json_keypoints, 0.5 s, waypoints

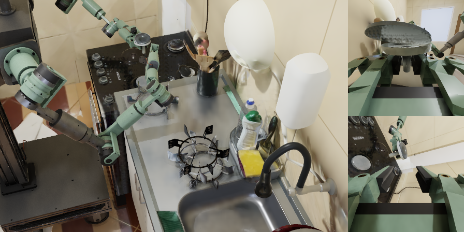R 506 -93 147, 23 93 -29, 33 20 92, 45. L 498 60 73, 18 -96 20, -98 -18 3, 20. Camera 147 -1614 1430, 20 65 -74, 96 -29 0
{"right": {"points": [478.2, -204.3, 181.6, 494.9, -99.4, 117.1, 516.5, -86.2, 176.9]}, "left": {"points": [476.8, 175.5, 48.9, 478.8, 56.5, 73.8, 517.9, 63.5, 72.4]}}

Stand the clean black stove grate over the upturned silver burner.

{"right": {"points": [463.6, -228.3, 189.0, 503.5, -135.1, 118.1, 547.1, -142.3, 158.4]}, "left": {"points": [435.6, 298.5, -5.5, 480.4, 186.7, -4.5, 498.3, 195.6, -5.1]}}
